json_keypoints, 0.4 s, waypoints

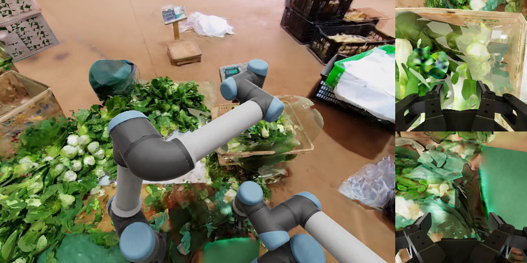R 126 -80 124, 0 0 -100, -99 12 0, 85. L 512 -114 332, -2 0 -100, -13 99 1, 47. Camera -110 67 987, 64 4 -77, 6 -100 -1
{"right": {"points": [126.3, -80.2, 243.7, 178.3, -86.0, 123.6, 74.2, -73.6, 123.7]}, "left": {"points": [513.8, -114.7, 452.3, 507.4, -81.2, 332.5, 515.9, -147.4, 332.1]}}

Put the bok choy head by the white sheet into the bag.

{"right": {"points": [126.4, -80.4, 243.9, 178.5, -85.9, 123.8, 74.2, -73.6, 123.9]}, "left": {"points": [513.3, -114.3, 479.3, 507.3, -81.1, 359.4, 515.9, -147.5, 359.3]}}
